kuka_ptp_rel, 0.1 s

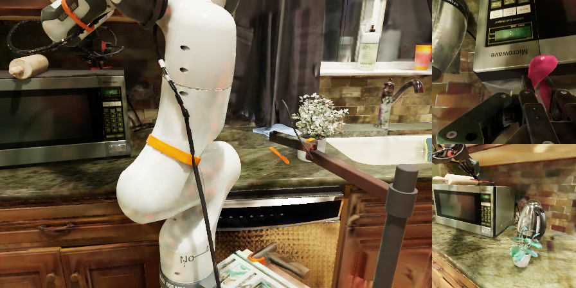R joints 2 -14 -5 -115 -36 133 55, 613 -119 348, 51 -45 -74, 66 75 0, 15. Camera -439 325 435, 70 -64 -32, -68 -73 0

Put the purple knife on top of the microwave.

PTP_REL {A1 0.28, A2 1.77, A3 0.03, A4 1.60, A5 0.84, A6 1.00, A7 -1.33}
GRIP(0.2)
